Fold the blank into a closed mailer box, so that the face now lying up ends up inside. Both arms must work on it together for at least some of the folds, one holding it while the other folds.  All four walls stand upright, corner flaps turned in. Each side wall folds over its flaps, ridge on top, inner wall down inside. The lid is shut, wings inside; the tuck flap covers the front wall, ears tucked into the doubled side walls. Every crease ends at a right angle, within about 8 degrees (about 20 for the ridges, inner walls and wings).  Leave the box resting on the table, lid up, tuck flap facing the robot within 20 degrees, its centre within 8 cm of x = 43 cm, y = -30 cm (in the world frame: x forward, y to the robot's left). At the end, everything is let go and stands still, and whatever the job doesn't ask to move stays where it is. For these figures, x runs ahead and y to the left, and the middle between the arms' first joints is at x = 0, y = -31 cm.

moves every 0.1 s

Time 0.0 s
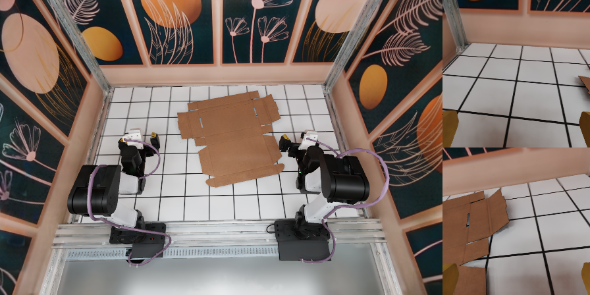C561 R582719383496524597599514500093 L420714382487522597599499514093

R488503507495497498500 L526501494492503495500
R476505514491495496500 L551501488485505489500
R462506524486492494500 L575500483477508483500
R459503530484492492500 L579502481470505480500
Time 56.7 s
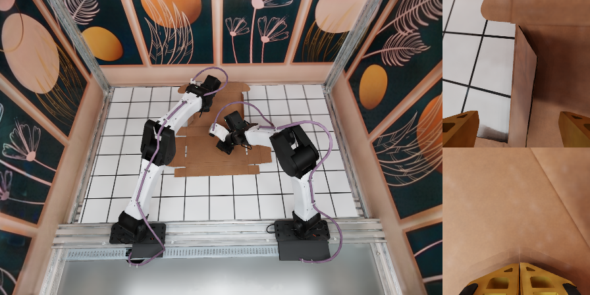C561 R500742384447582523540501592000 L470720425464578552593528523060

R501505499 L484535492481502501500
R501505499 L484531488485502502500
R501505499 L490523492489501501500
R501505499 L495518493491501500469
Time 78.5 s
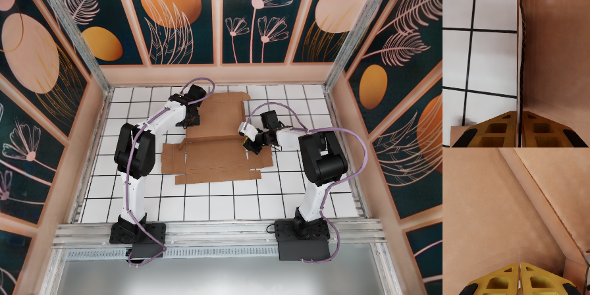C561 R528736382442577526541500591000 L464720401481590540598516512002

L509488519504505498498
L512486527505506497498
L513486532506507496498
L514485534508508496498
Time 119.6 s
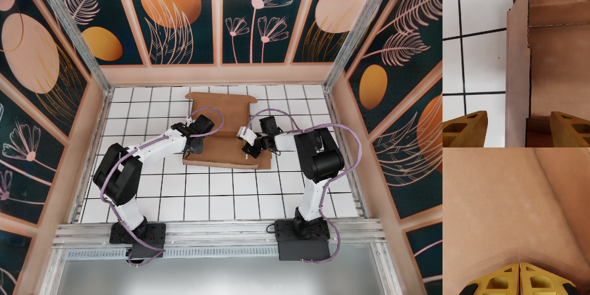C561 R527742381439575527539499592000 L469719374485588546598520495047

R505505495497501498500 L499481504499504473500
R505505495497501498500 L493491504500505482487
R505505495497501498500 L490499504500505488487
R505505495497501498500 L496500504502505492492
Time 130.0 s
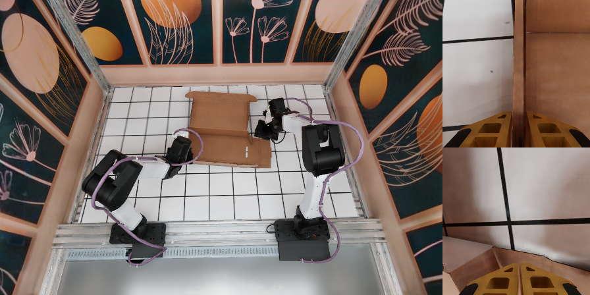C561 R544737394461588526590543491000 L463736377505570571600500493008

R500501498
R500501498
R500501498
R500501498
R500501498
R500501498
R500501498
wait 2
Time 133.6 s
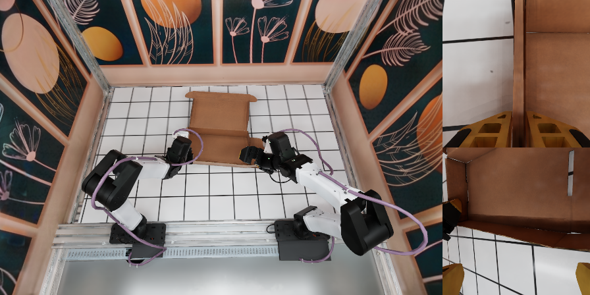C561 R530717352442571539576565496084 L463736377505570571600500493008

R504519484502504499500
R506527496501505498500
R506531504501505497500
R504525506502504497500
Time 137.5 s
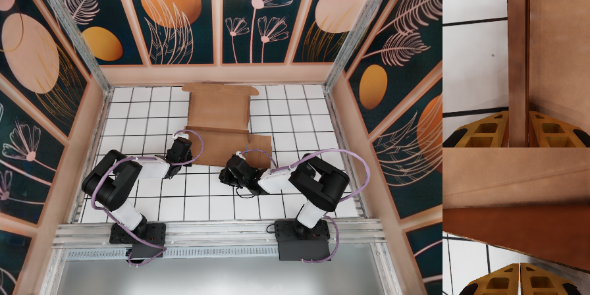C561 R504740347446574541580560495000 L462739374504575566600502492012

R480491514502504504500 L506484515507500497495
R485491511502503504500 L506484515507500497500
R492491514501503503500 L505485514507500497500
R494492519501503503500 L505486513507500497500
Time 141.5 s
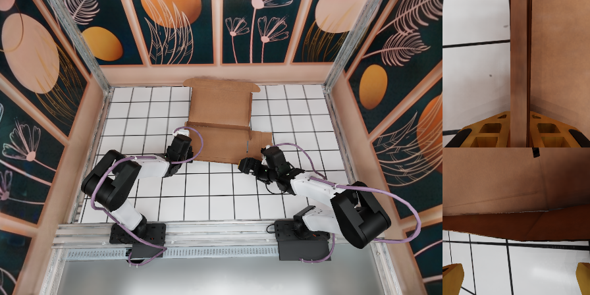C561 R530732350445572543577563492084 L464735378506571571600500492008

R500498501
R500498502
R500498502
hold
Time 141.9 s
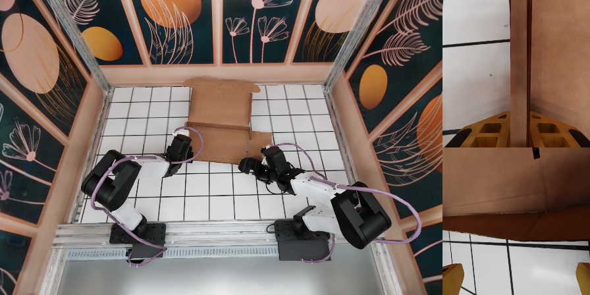C561 R530731350445572543577563492084 L464735378506571570600500492008

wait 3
L501501501497500500500
L501502502495500501500
L501504503490500501500
L500509502485500501500
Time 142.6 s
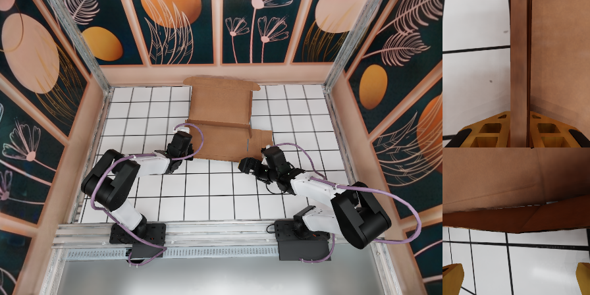C561 R530731350445572543577563492084 L464733380505572569600500492008

L500516500480501502500
L499524496477501503500
L498530490477501503500
L497530486478501503500
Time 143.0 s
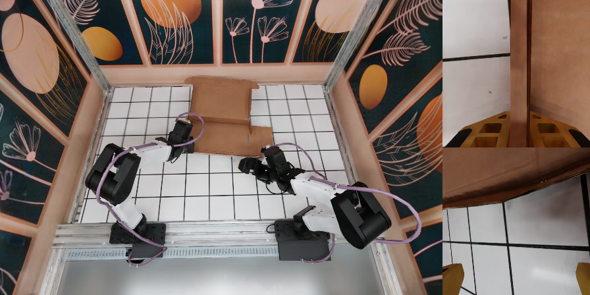C561 R530731350445571543577564492084 L464732383504581559600500493008

L497526485483501502500
L498522487488501502500
L499519488491501501500
L500518491492501501500
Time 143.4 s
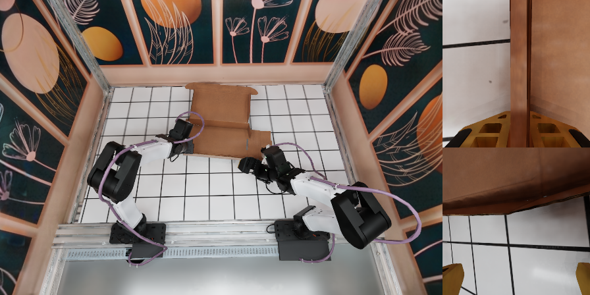C561 R530731350445571544577564492084 L464735381504585552600500492008

L500517493493501501500
L500514494495501501500
L499508496
L500502499
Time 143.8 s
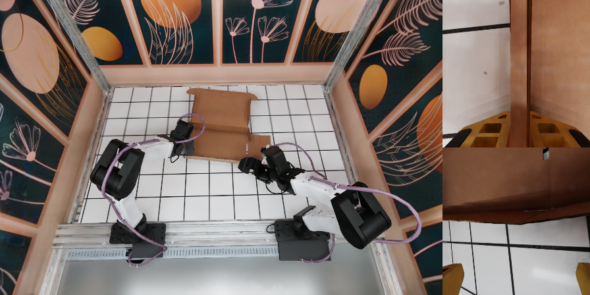C561 R530731350445571544577564492084 L464738380504588548600500491008

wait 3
L499504499
L499506499
L499506500500500500516
L499504500500500500516
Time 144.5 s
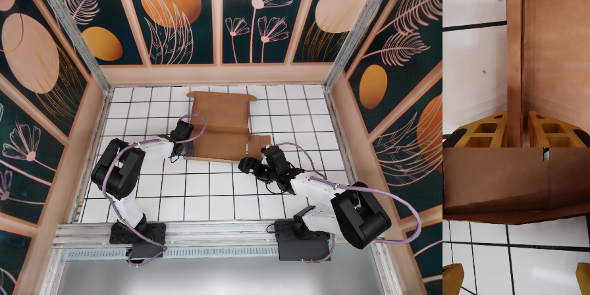C561 R530731350445571544577564492084 L464739380504588548600500491018

L499503500501500500511
L499503500
L500503499
L499503499
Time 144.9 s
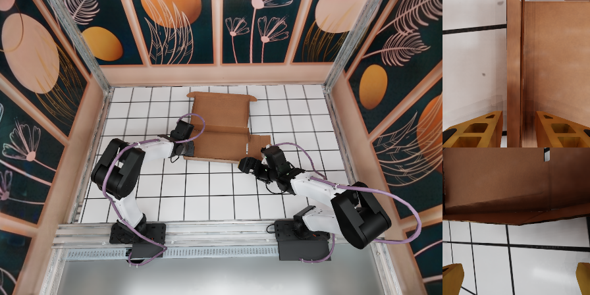C561 R530731350445571544577564492084 L464739380504587548600500491023

L499504498
L499504497
L499502502505500501500
L499498509511501500500
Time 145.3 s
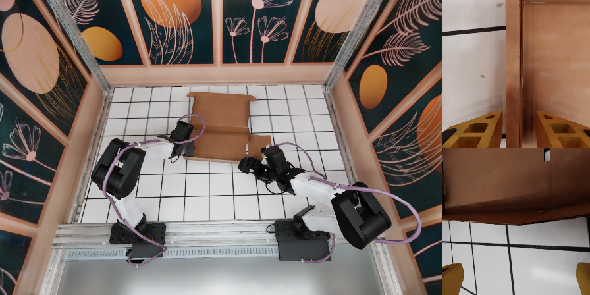C561 R530731350445571544577564492085 L464739380505586550600499491023

L500494515515501500500
L501488520518501500500
L501484522518501500500
L500486517514500501500
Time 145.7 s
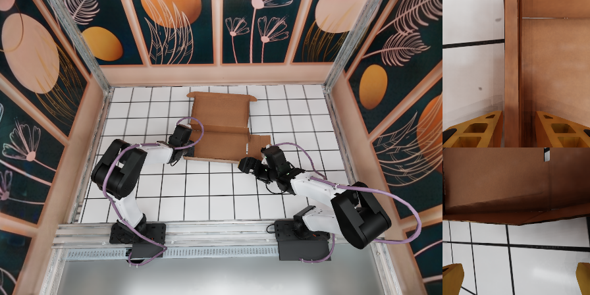C561 R530731350445571544577564492085 L465739383508580559599497490023

L499486516513500502500
L498487515513500502500
L497489514513500503500
L497489514513500503500
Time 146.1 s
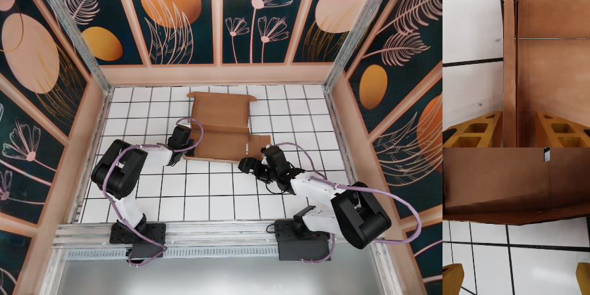C561 R530731350445571544577564492085 L465737386509574566599497489023

L497490514512499503500
L497491511509499503500
L496493508506499503500
L496494505505499503482
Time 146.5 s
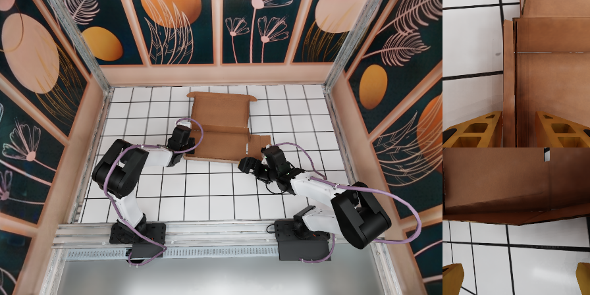C561 R530731350445571544577564492085 L466736389510570571599497489019

L496495504504499503482
L496496503503499503492
L497497503503499503500
L497496503503499502500
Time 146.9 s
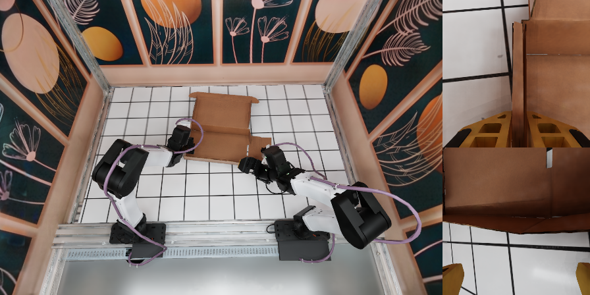C561 R530731350445571544577564492085 L465736389509569572599499489008

L497497502502499502500
L499497502
L500497502
L501497502
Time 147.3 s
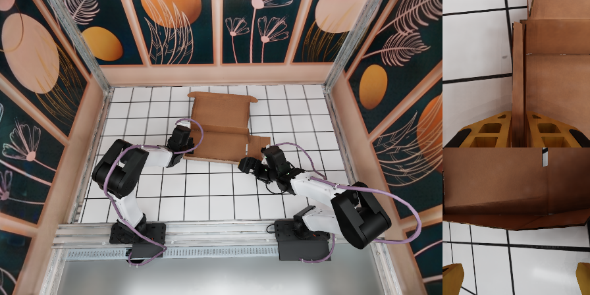C561 R530731350445571544577564492085 L464736389507569572599501490008

L501497501
L502497501
L502497501
L502497501
L502497501
L502497501
L501498501
L501498502
L501498502
L501498501
L501498501
L501498501
R489505500500500500460 L501498501
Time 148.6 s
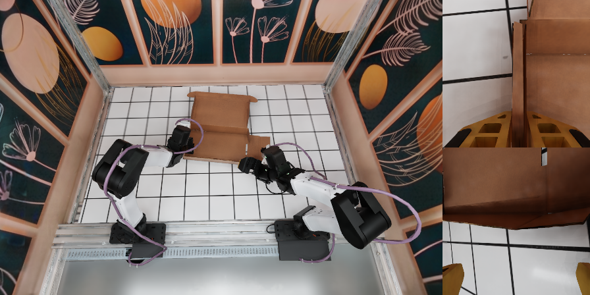C561 R530731350445572543577563492075 L464736389507569572600501490008

R477510501501501500460 L501498501
R464511503501502500460 L501498501
R457506509503504502474 L501498501
R468496514505506503484 L501498501
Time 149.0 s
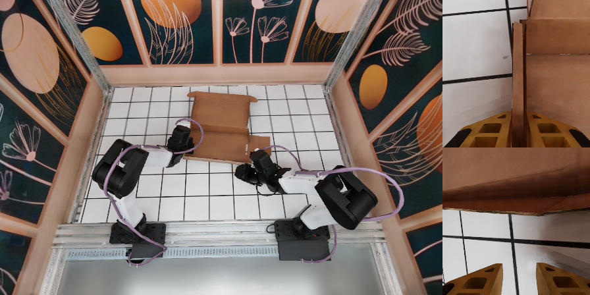C561 R520738348446575538580560494022 L464736389507569572600501490008

R468493517505507504476 L501498501
R465494516504507504479 L501498501
R470497513503506503494 L501498501
R470497512502505502500 L501498501
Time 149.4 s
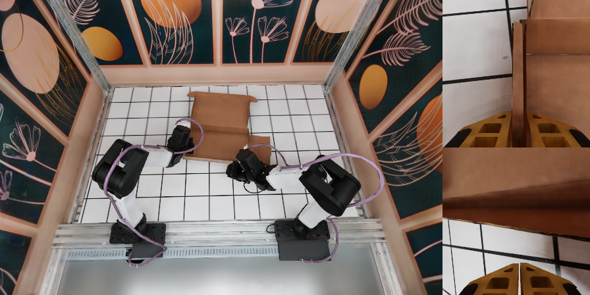C561 R510737351446573541578562494000 L464736389507569572600501490008

R473497512502505502500 L501498501
R471498512502504502500 L501498501
R481499507501504501500 L501498501
R486500506501504501500 L501498501
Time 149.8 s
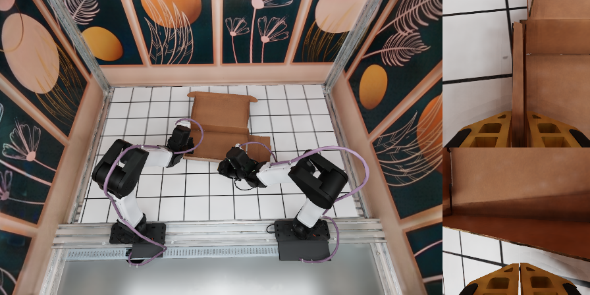C561 R502737354445572542578563493000 L464736389507569572600501490008

R487499506501504501500 L501498501
R487501505501504500500 L501498501
R492501507501503500500
R497501508501503500500
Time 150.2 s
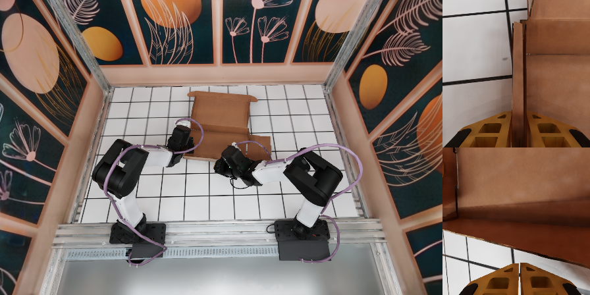C561 R498737356445572543577563493000 L464735389507568573600501490008

R501501509500503500500
R501501509
R502501510
R502502508
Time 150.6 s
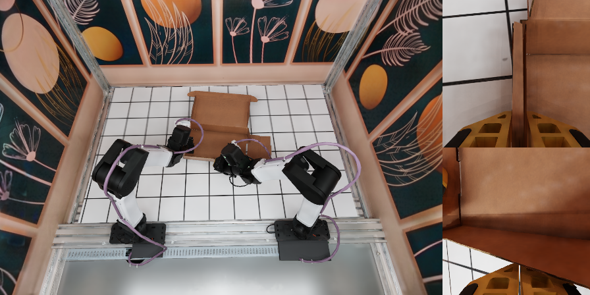C561 R498736359446571545577564492000 L464735389507568573600501490008

R502504506
R502504503
R501504500
R501504499
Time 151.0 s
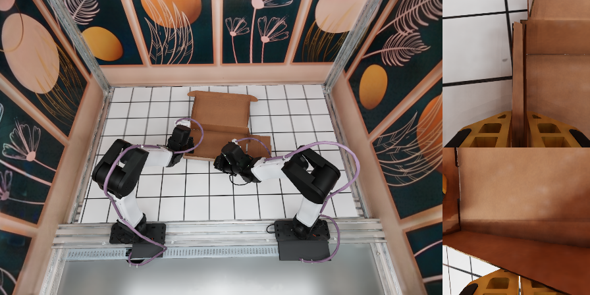C561 R498736360446571545577564492000 L464735390507568573600501490008

R500503499
R500503499
R501503499
R501503499
R501503499
R501502500
hold
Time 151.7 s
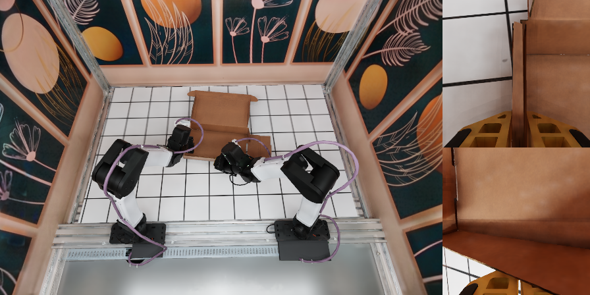C561 R498737360446572545577563491000 L464735390507568573600500490008

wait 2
R500500502
R501500504
R501500505
R501500507
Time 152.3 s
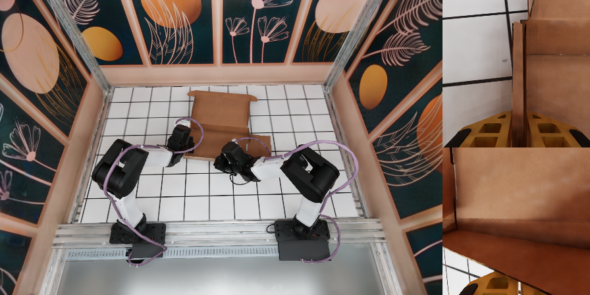C561 R498737360446572543577563492000 L464735390507568573600500490008

R501500508
R501499509
R501499507
R501498506
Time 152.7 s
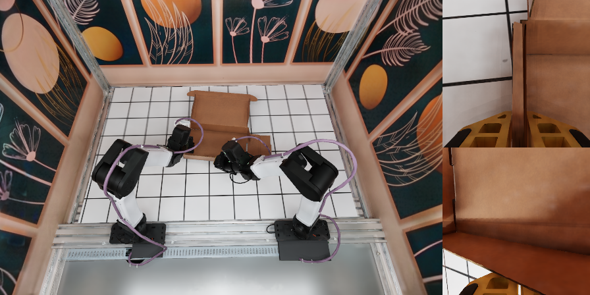C561 R498737361446572543577563492000 L464735390507568573600500491008

R501498505
R501498505
R501498505
R501498504
R501498504
R501499504
R501499503
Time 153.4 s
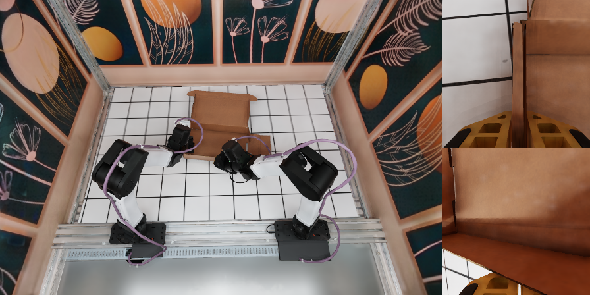C561 R498737362446572543577563492000 L464735390507568573600500491008

R501499503
R501499503
R501499502
R501499502
R500499502
R501499502
R500499502
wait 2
R500499503
R500499505
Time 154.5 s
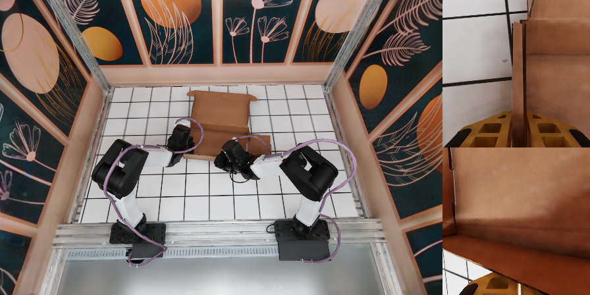C561 R498737362446572544577563491000 L464735390507568573600500491008

R500499506
R500499506
R500499505
R500499503 L499502499
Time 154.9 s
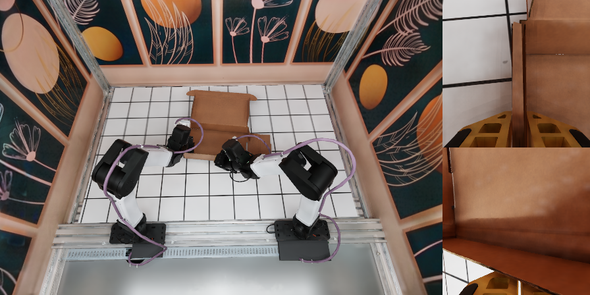C561 R499737363447572544577563491000 L464735390507568573600500491008

R503499488 L499502499
R506499474 L499502498
R519497468 L500502498
R530493465 L500502498
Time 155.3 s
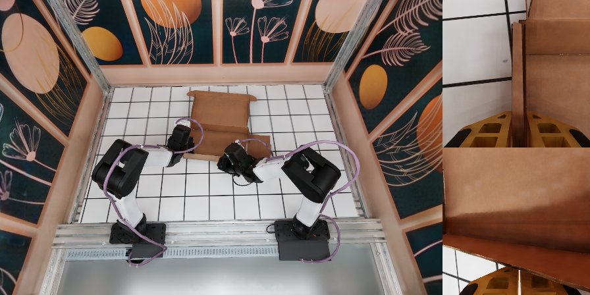C561 R503738359449573546579561490000 L464735390507568573599501490008

R535486472499498503540
R538485479499498503540
R539489482498497502535
R535496480496494500511
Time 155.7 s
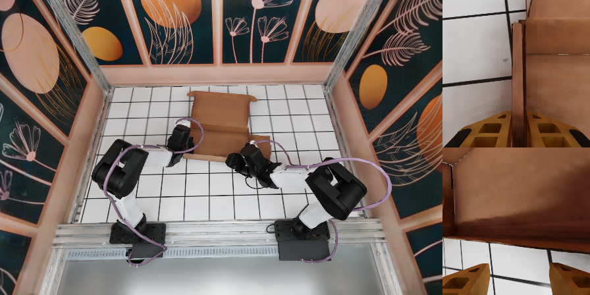C561 R516731359450568553576564489046 L464735390507568573599501490008

R529503477494492499506
R522507477493491499500
R517508476492490499500
R513508476492490500500
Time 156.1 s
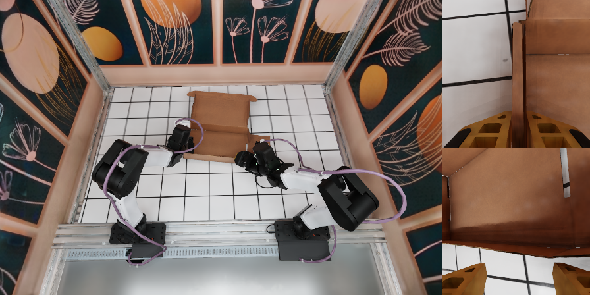C561 R525730360451569554577563489049 L464735390507568573599501490008

R506507475493490501500
R504508475493490501536
R503508476493490501536
R505507478493491501518
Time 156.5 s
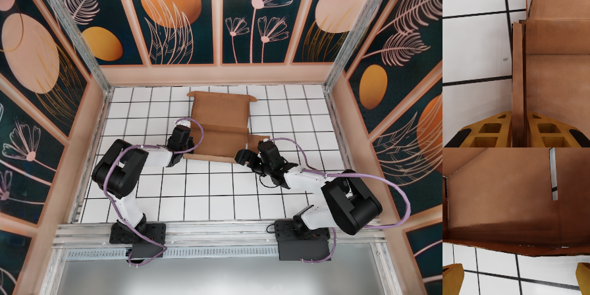C561 R528730360451569553577563489084 L464735389507568573600501490008

R505507479493492501500
R504507478493492501500
R502508478493492502500
R499508477493492502500
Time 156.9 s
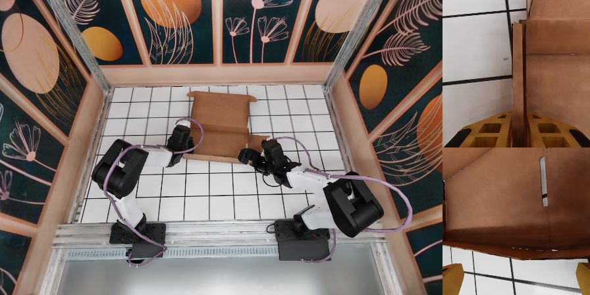C561 R531729360451570553577562489085 L464735389507568573600501490008

R497508476494492502500
R495507476494492502500
R495507477494492502500
R494506478494492502500
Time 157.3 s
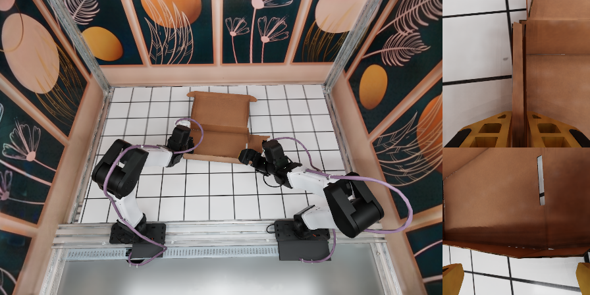C561 R531730359451570552578562489085 L464735389507568573600501490008

R494506478494492502500
R495505481494493502500
R496504486495495502500
R497502492497497502500
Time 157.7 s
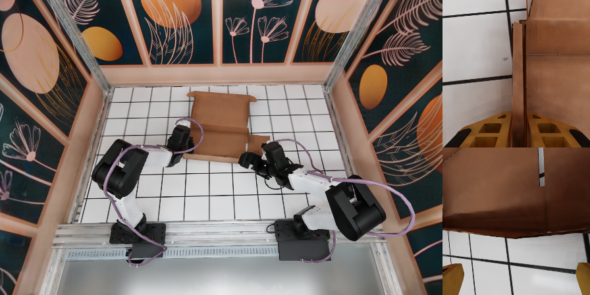C561 R531731355448571546577563490085 L464735389507568573600501490008

R498502496
hold
hold
R500499502
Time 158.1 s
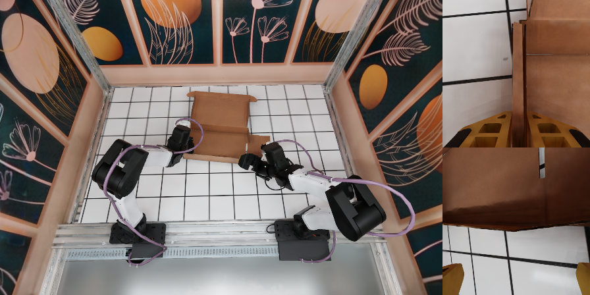C561 R530732354446572545577563490085 L464735389507568573600501490008

hold
hold
R500499502
R500499502
R500499502
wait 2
R500499512501500500500
R500499523501499500500
R498498530
R494494535
R487490533503497502500
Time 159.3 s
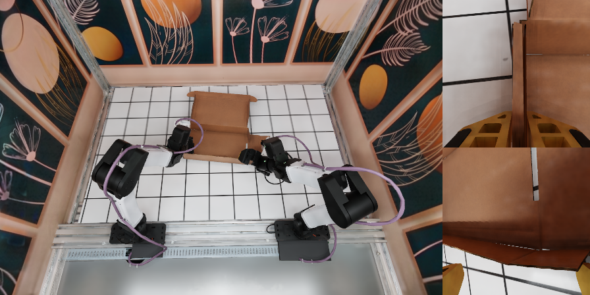C561 R531733361448573544578562489085 L464735389507568573600501490008

R483492529503497502500
R482493523502498501500
R482495519
R484495515
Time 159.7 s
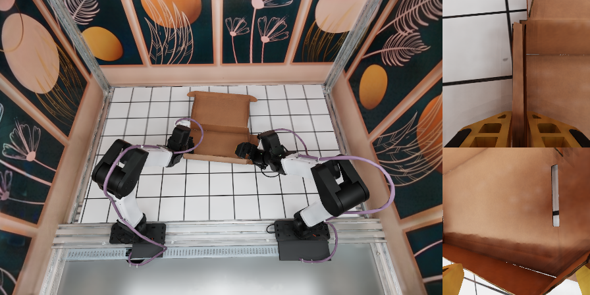C561 R527732367447572544577563491085 L464735389507568573600500490008

R484496513
R489497510
R493497509
R507492507
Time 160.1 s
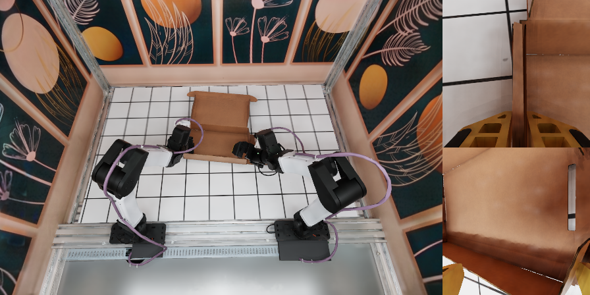C561 R525732368446572543577563492085 L464735389507568573600500490008

R518487507
R530483509502502500500
R538480509
R527486503
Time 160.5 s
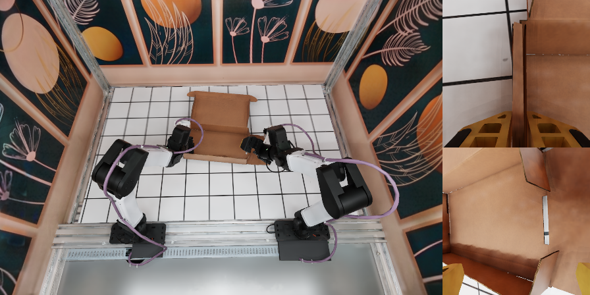C561 R535727372448570549576564490085 L464735389507568573600500490008

R527492499500497500500
R529493499501497500500
R526492500
R530495499501498500465
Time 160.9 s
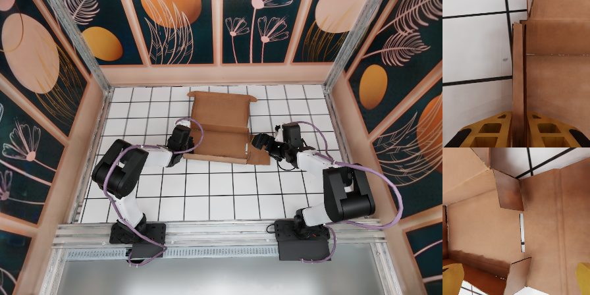C561 R544725374449569551576564490085 L464735389507568573600500490008

R529499495500497500465
R521500493500497500482
R516509492499497500500
R508517490499495501500
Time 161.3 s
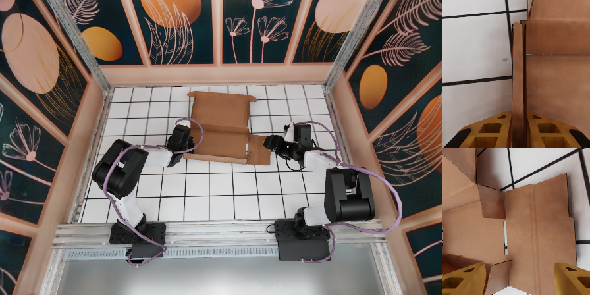C561 R554726374450569553577563490050 L464735389507568573600500490008

R507521490498496501500
R508521495499497501500
R505517498500497501500
R502510500501497501500
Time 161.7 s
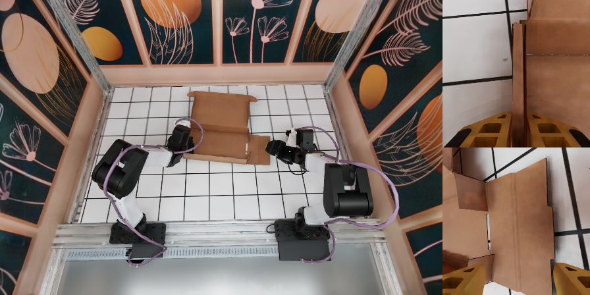C561 R556731372450570551577563490050 L464735389507568573600500490008

R500509500501497501500
R498509500500497501500
R498512499
R498513498
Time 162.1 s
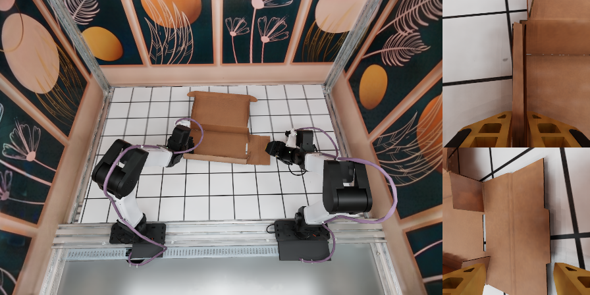C561 R557733372450569551577563491050 L464735389507568573600500490008

R498513498
R499511498
R498508499
R498505499
